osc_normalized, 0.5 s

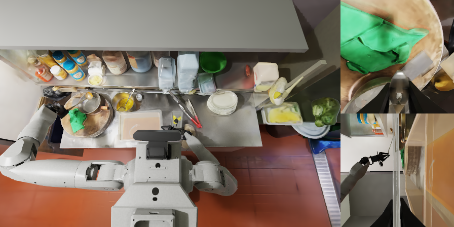R 351 12 151, 33 94 -1, 0 -1 -100, 8. L 461 774 227, 28 12 -95, 66 70 28, 22. Camera 28 -48 1410, 33 0 -94, 0 -100 0

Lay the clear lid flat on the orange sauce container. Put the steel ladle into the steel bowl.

[-0.001, -0.007, -0.017, 0.000, 0.000, 0.000, 1.00, -0.013, -0.001, -0.030, 0.003, 0.002, 0.000, 1.00]
